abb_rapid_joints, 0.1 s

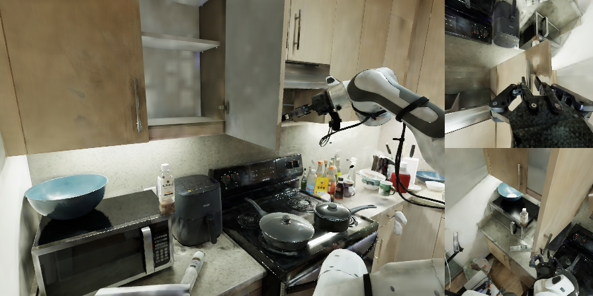R joints 26 -62 -37 -118 9 118 -42, 374 -153 697, 77 50 -39, -54 84 1, 30. Camera -261 488 780, 84 -50 -22, -51 -86 0
MoveAbsJ [26.4,-62.4,-36.7,-117.8,8.8,117.6,-42.2], vmax, fine, tool0;
g_MoveTo 29.8;

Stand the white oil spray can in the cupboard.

MoveAbsJ [15.1,-65.9,-36.1,-128.5,6.8,117.3,-35.9], vmax, fine, tool0;
